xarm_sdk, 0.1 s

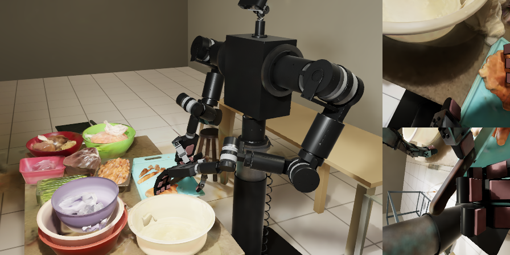R 323 -122 95, 68 39 -62, -64 -9 -76, 0, tips -18 94 159, -26 127 155, -16 94 83, -13 113 60. L 413 23 66, -52 -60 -61, -84 24 48, 117, tips -35 -91 164, 58 -215 209, 53 -241 183, 46 -262 153. Base. Camera 1068 1355 926, -42 -84 -34, -89 45 0
right.set_servo_cartesian([322.8, -122.4, 94.9, -129.3, 11.0, -68.6])
right.set_gripper_position(0)
right.move_thumb(-18.4, 93.7, 159.2)
right.move_index(-25.6, 127.0, 155.2)
right.move_middle(-15.6, 93.8, 82.9)
right.move_ring(-12.7, 113.4, 59.7)
left.set_servo_cartesian([412.9, 23.2, 66.3, 141.5, -39.2, -79.4])
left.set_gripper_position(817)
left.move_thumb(-34.5, -91.2, 163.5)
left.move_index(57.8, -214.8, 208.6)
left.move_middle(53.2, -241.0, 183.1)
left.move_ring(46.4, -261.6, 153.5)
base.move(0.0, 0.0, 0.0)

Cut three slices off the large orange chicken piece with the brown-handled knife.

right.set_servo_cartesian([316.8, -123.3, 94.3, -129.3, 11.0, -68.7])
right.move_thumb(-19.0, 93.6, 159.1)
right.move_index(-25.9, 127.0, 155.3)
right.move_middle(-15.3, 93.6, 82.7)
right.move_ring(-12.4, 113.2, 59.6)
left.set_servo_cartesian([413.0, 23.0, 66.4, 141.5, -39.3, -79.4])
left.set_gripper_position(818)
left.move_thumb(-34.3, -91.1, 163.9)
left.move_index(57.7, -214.9, 208.6)
left.move_middle(53.2, -241.1, 183.2)
left.move_ring(47.0, -261.8, 153.6)
